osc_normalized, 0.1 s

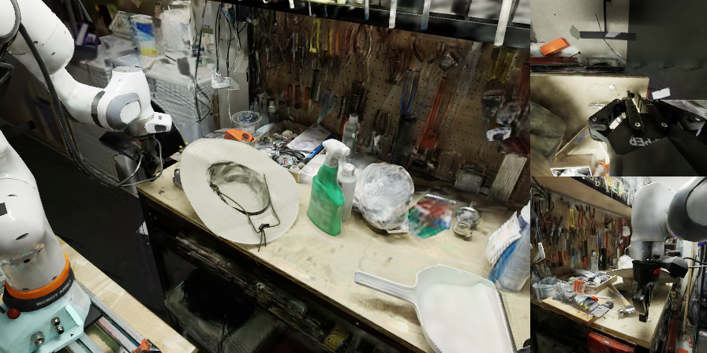R 401 148 39, 1 2 -100, -2 100 2, 14. Camera -127 -695 693, 65 49 -58, 60 -80 0

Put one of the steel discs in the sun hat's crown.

[0.000, 0.000, 0.000, 0.000, 0.000, 0.000, 1.00]
